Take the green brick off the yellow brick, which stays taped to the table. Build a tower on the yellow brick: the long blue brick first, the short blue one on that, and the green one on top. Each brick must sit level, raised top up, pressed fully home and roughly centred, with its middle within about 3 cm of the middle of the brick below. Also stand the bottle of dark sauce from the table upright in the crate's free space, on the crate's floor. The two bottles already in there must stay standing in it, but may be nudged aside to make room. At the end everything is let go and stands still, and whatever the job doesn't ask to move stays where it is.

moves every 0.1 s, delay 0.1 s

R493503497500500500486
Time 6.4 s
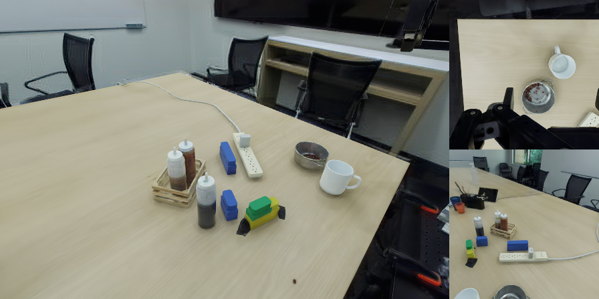C535 R608525387513599493429504430087e677447300

R486506494501501501486
R469513487502501502489
R453519481503502504500
R436526475504503505500
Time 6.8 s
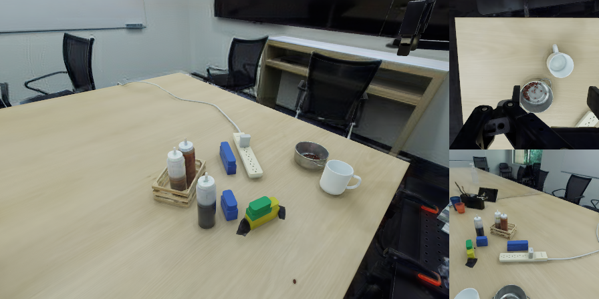C535 R602528384512599495428505430073e676447301

R427530471504503505500
R423533469504504505500
R421534469504504506500
R421534470504504506500
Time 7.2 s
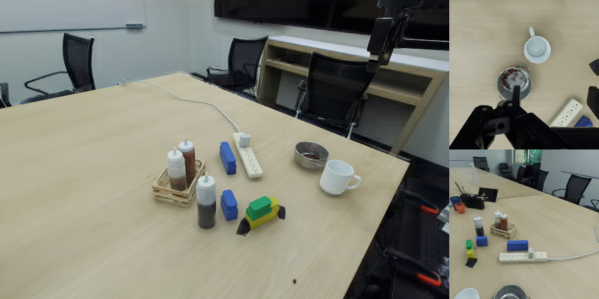C535 R580536375507600500427505432073e670446304

R421533471504505506500
R421533471503505506500
R419531471503505506500
R417530471503504506500
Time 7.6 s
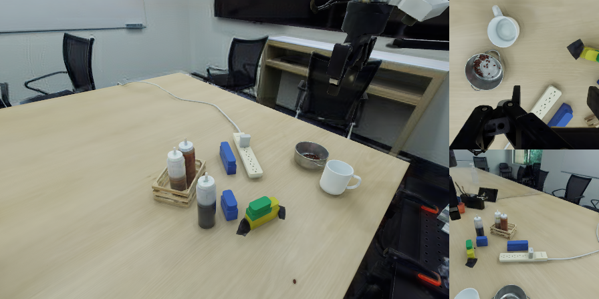C535 R558547366502600505424505435073e659445309

R416530472503504506500
R415530474504504505500
R415531476505504505500
R414531476505504505500
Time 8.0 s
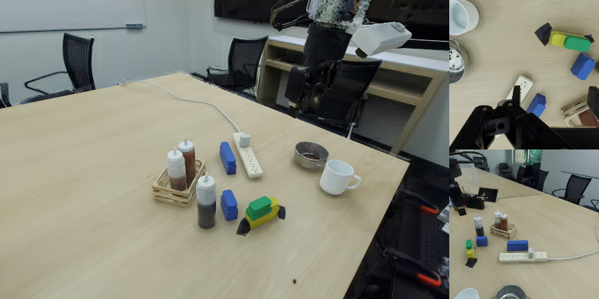C535 R536556356496600509422502437073e645447316

R413532475505504505500
R413532475504504505500
R413532476504504505500
R420529479504503505500
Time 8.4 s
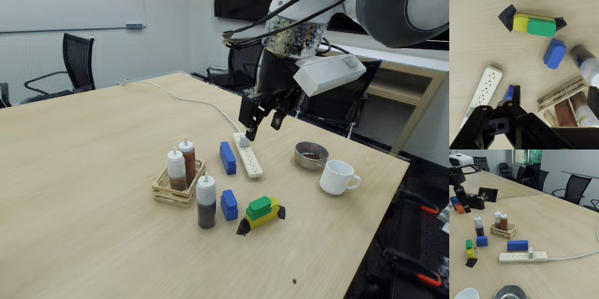C535 R514565346492599514420502440073e628453323

R427526482504503505500
R439520487503503504500
R449514492503502504500
R463508498503502503500
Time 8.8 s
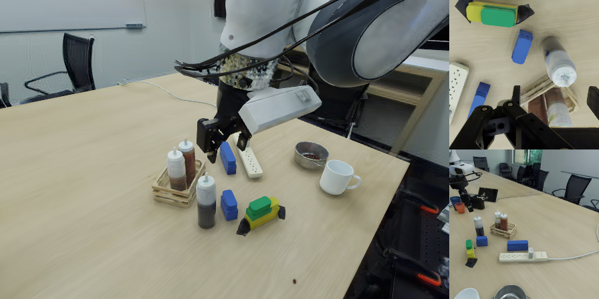C535 R497573340489598516419500442073e615461326

R473503501503502502500
R483500503503501501500
R489497504
R493496505
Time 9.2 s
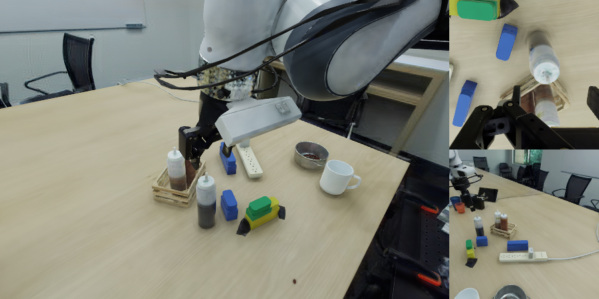C535 R491575339487598516419499442073e610464327

R495496505
R496497505
R496497504
R497498503
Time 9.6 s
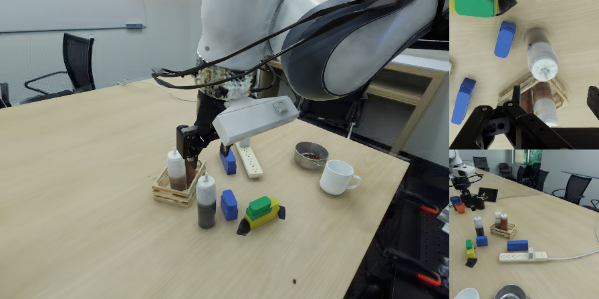C535 R490574339487598517419499442073e609465326

R498499502
hold
hold
hold
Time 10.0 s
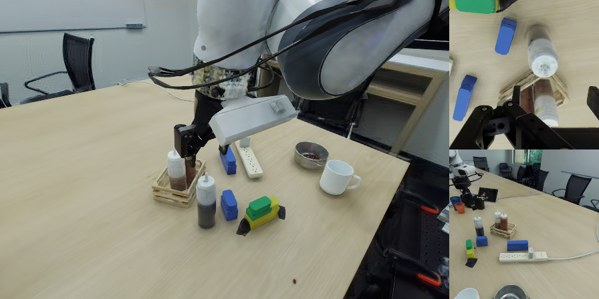C535 R490574340487597519418500442073e609465326

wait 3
R501511500
R500524501
R500542502
R498557502
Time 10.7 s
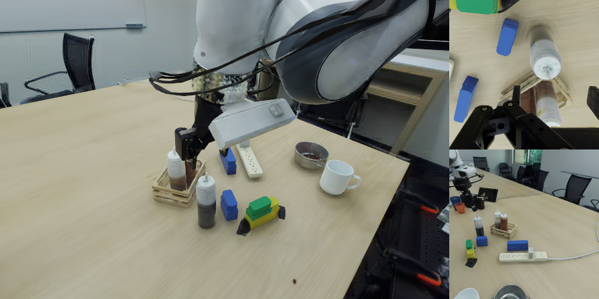C535 R490578341489597519418502443073e607467327

R496559502
R496556501
R496542500499500503500
R495529500499500503500
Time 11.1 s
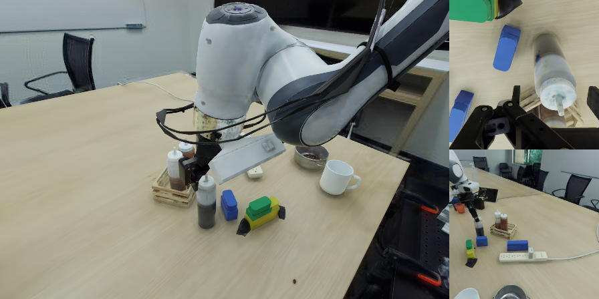C535 R491596342490598519418503443073e601473328

R494513499499500503500
R494504499499500503500
R494499499499499503500
R495498499499499503500
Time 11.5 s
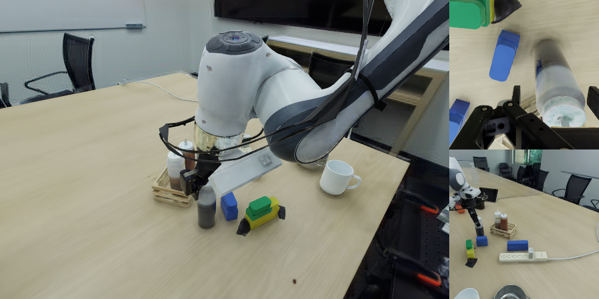C535 R490600342490598519418503443073e599476329

R496498499499499503500
R496499499499499503500
R498500499
hold
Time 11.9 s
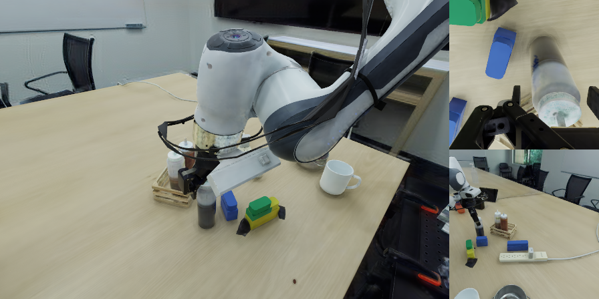C535 R489599342488597519418501443073e599476329

R502501499
R503501499
R503501500
R503500500
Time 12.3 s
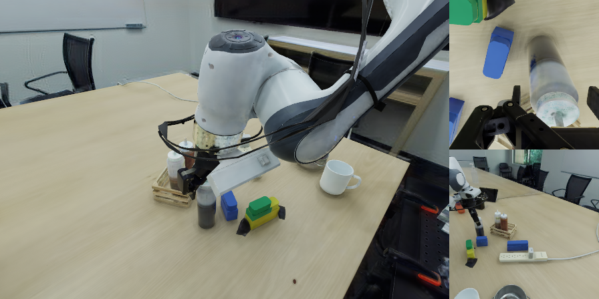C535 R489600341487597518418500443073e599476329

R502499500
R501498500
R501498501
R501498501
R501498501500500500460
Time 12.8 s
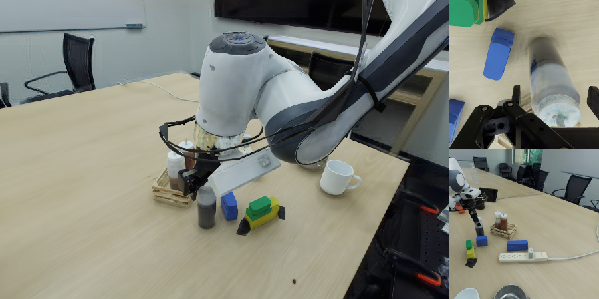C535 R489600341487597518418500443073e599476329

R502498501500500500460
R502498501500500500460
R502498501500500500460
R502498500500500500460
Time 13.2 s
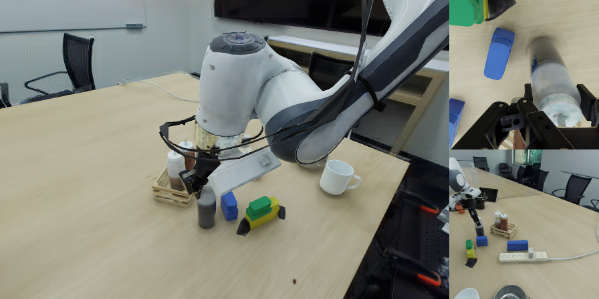C535 R489600342487597518418500443049e599476329

R501498500500500500460
R501488500500500500460
R500478500500500500460
R500458500
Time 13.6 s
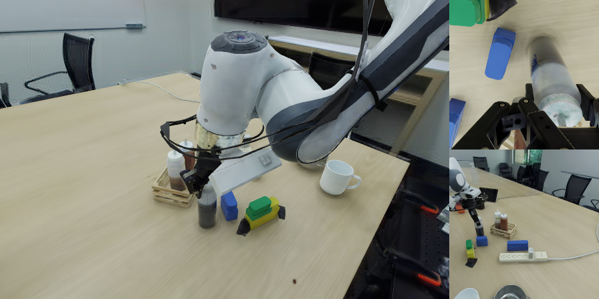C535 R489599342486597519418499443049e601474329

R502442499
R506435512
R508435525
R511454546498500497490
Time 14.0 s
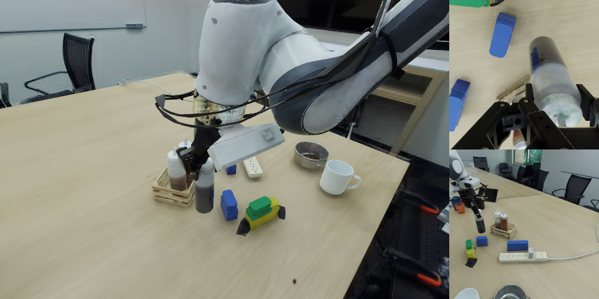C535 R488582346485597520418499442049e605469329

R511475561498499497490
R510492569498499497490
R507502571497499498490
R500503571497499499490
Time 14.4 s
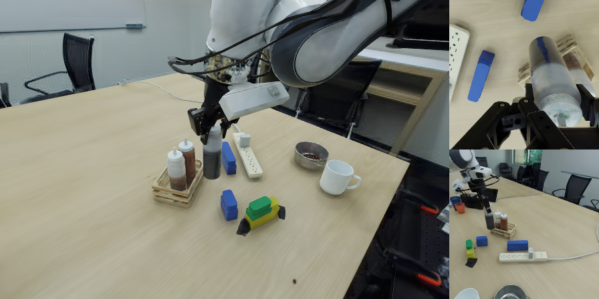C535 R494575367487597521419501441049e610466333

R491503570497499500490
R474503562497499500490
R461505555497499500490
R451506540496499500490
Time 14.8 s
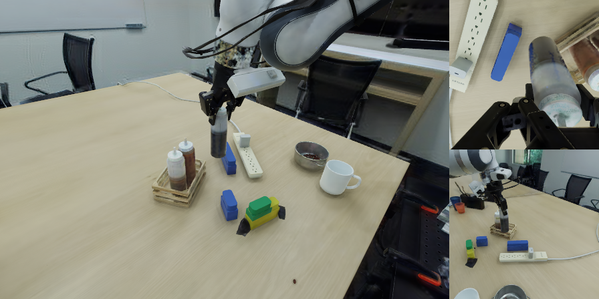C535 R494574389486597521420502441049e609470340

R446507529496499500490
R451508518496500499490
R457508510497500499490
R468507503497500499490
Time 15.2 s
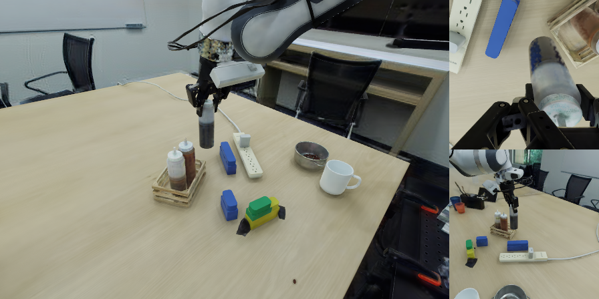C535 R484574397486597521420501440049e603479345

R477506500497500499490
R484505499497501499490
R489503498497501499490
R491503498497501499490
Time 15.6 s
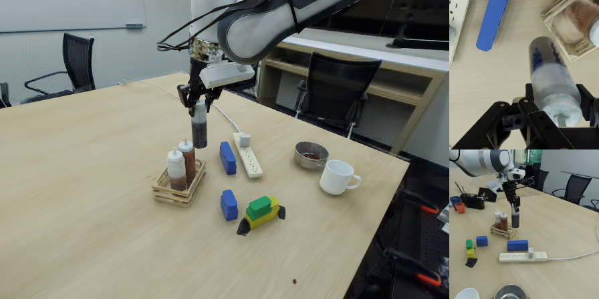C535 R480575398486597521420501440049e599484345

R492503497497501499490
R491502498
R491498501
R493495503
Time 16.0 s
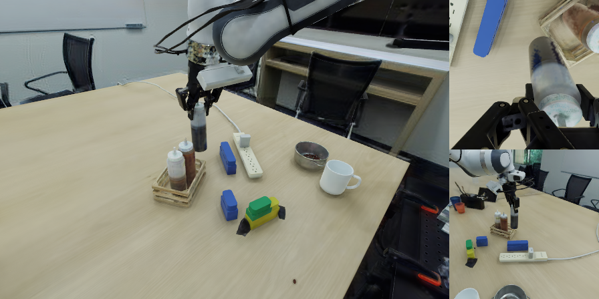C535 R479577396488598518420501440049e598486346

R496493504
R499494503
R501497501
R502499500
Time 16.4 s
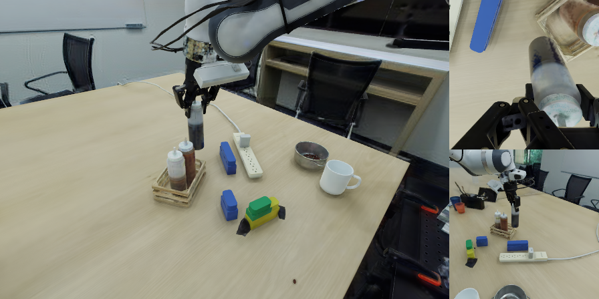C535 R477575397487597518420500440049e597488346

R502501499
R502501499
R502501499
R502501499
R502501499
R502501499
R502500499
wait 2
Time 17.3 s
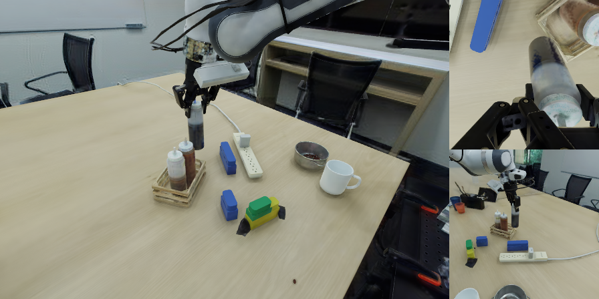C535 R478576397487598518420500440049e597488345

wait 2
R492499494
R482499489
R470499482
R459499479
R459507482
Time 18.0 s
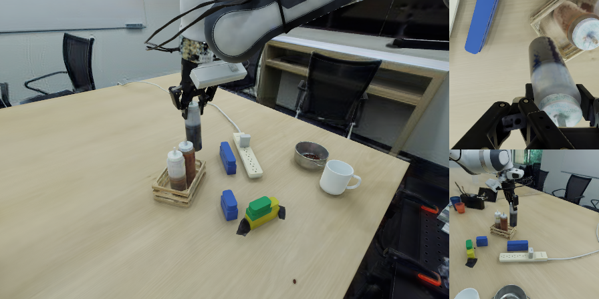C535 R474574392488598518421501439049e595490344

R463514487500503502490
R474523496500504502490
R483527501500504502490
R490528504499504501490
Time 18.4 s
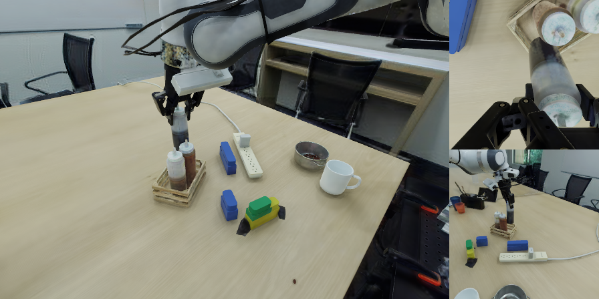C535 R466579387487598518421501439049e590498341

R493527504500503501490
R492526504500503502490
R492527503500503503490
R491531503500502503490
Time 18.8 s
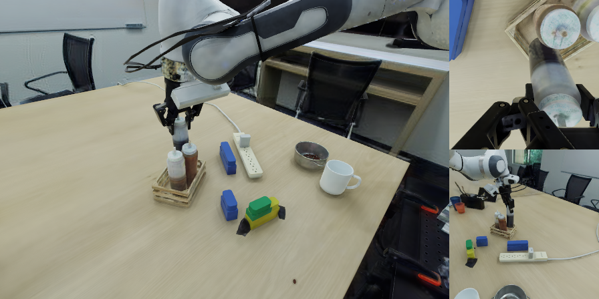C535 R467587387489598517421502439049e588503341

R492535502500502503490
R493533502501502502490
R493529502501502502490
R493524502501503502490
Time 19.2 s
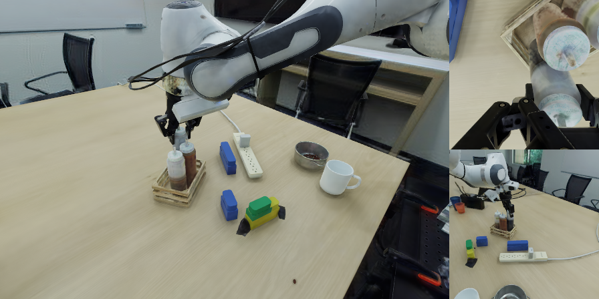C535 R467595387489598517421502439049e588506342

R493519503501503503490
R492513504501503503490
R492509504501502503490
R493506504501502503490
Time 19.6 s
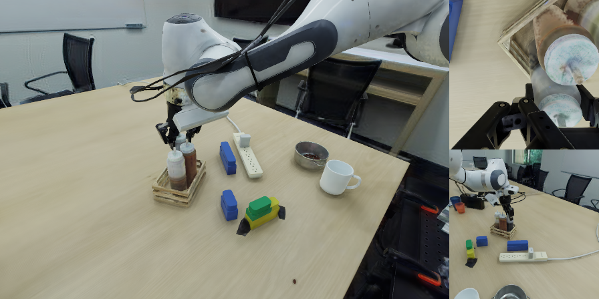C535 R467598386489598517420501439049e587508342

R493504504501502502490
R493504504501502502490
R493504504501502502490
R493503504501502502490
R494503503
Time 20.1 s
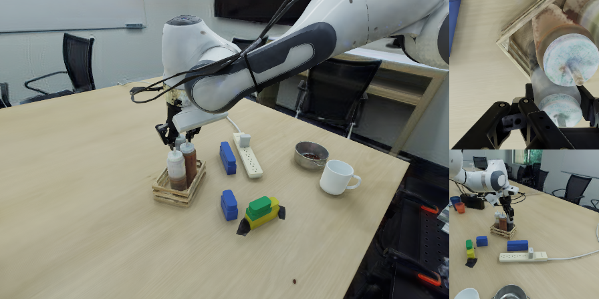C535 R466599387488598517420500441049e587509342

R496503503
R498503502
R499502502
R501502501
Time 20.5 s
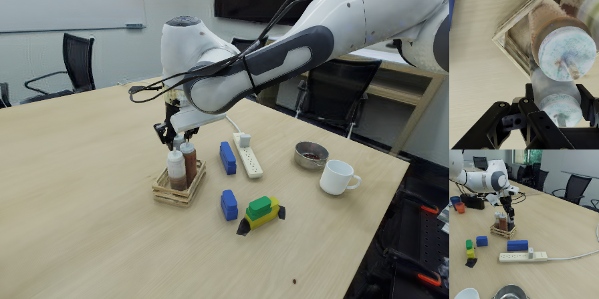C535 R465599387487597518419500441049e586511342

R501502501
R502502500
R502502501
R502502501
R502502501
R502502501
R502502500
R501501500500500500514
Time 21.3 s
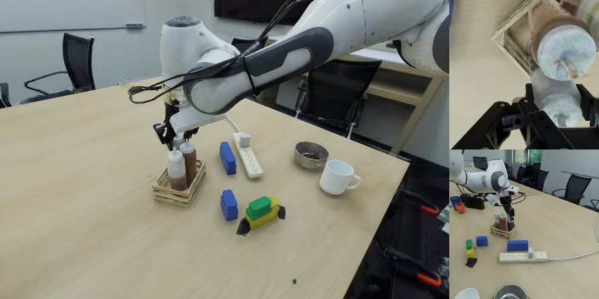C535 R464599387487597518419500441049e586511342

R500499500500500500511
R500499500500500500511
R500498499499500500505
R499484498
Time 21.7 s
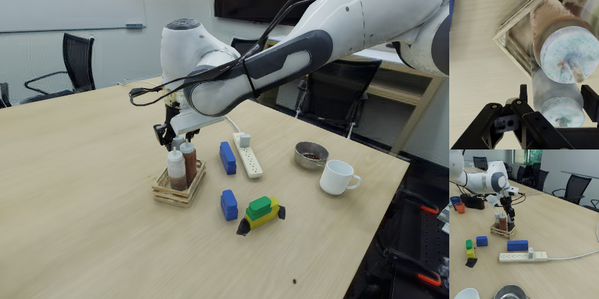C535 R465601388487597519419501441060e586511342

R498470498
R498444498
R501423496
R515413486497506499500
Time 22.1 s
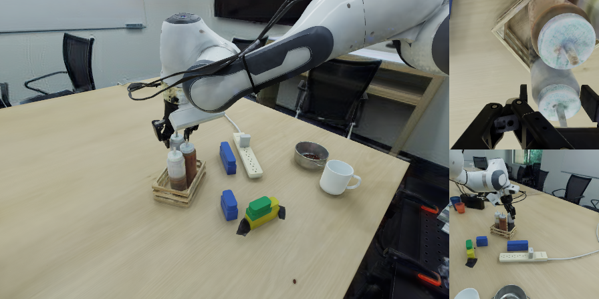C535 R463593390485597520419500442060e587508341

R528412475495512498500
R552436457492526498500
R574461442489538498500
R591487432488547497500
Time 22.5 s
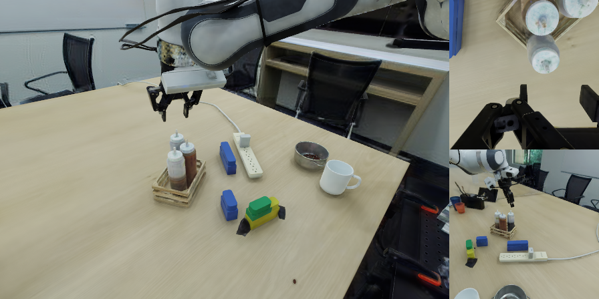C535 R467572384486597520409495459060e592493338

R602504430487551497500
R611529430486553496500
R615550432486554495500
R612566437486554496500
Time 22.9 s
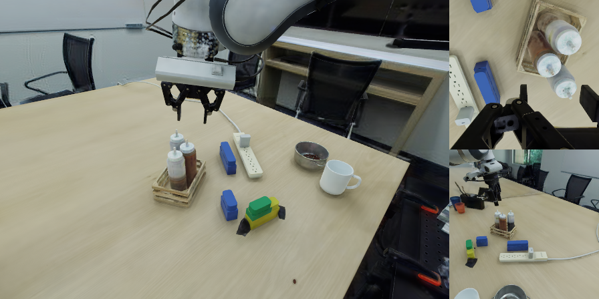C535 R489576365495599515402492518060e602474331

R601567441487554498500
R586555448489551501500
R575544453490548502500
R562531460492541502500
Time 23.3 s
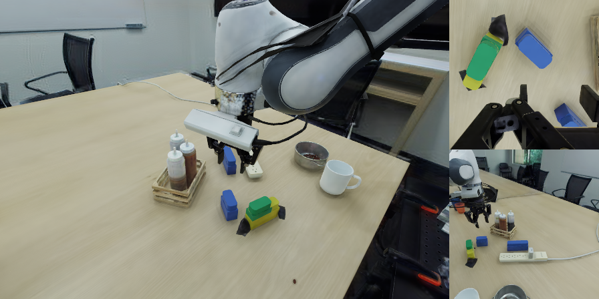C535 R509597353501600507419496559060e606468327

R552523465493536502500
R539512473494527502500
R530504478495520502500
R520495485496513501500
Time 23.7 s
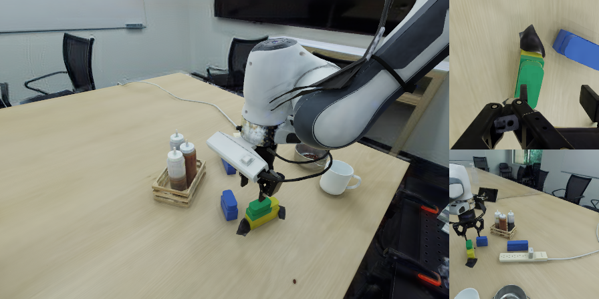C535 R520607346501600503440498580060e608466325

R514490489497508501500
R509487492497505501500
R507486492498504501500
R507487492498503501500
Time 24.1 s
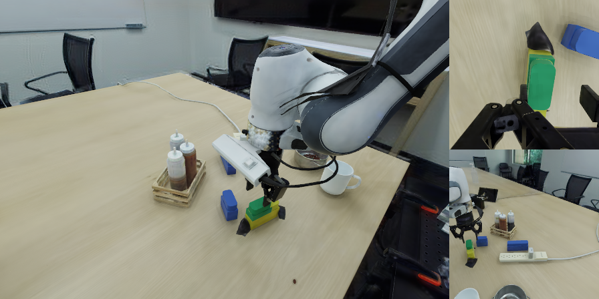C535 R522607345501600502444499583060e609465325

R507488492498502501500
R507489493
R506492495
R504496498
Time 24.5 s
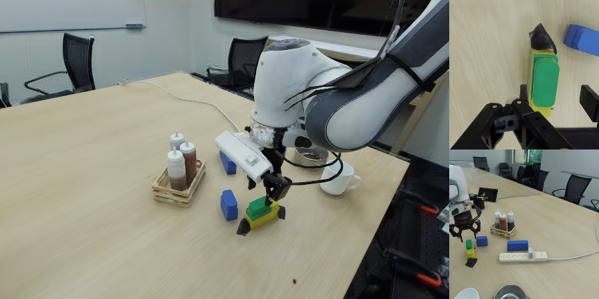C535 R523604343500600501446499584060e610464324

hold
hold
R498503501
R497502501
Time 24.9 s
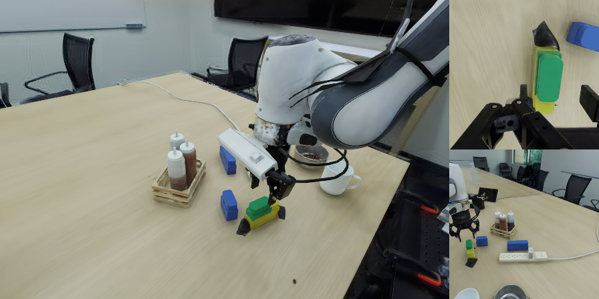C535 R524604343500600500446500584060e612462323

R497502500
R497502501
R497502501
R497502501
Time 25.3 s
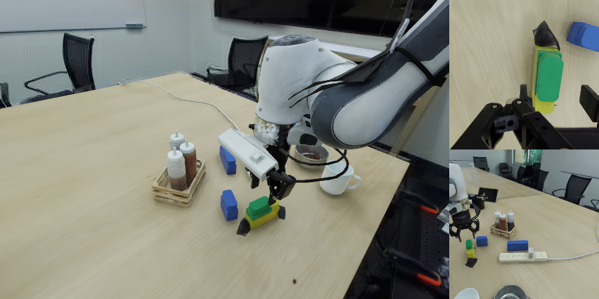C535 R524604343500600500445500584060e611463323

R497502501
R497502501
R497512500500501500500
R498523500500502500500
R498533500
R498538500500503500500
R497534500500503500500
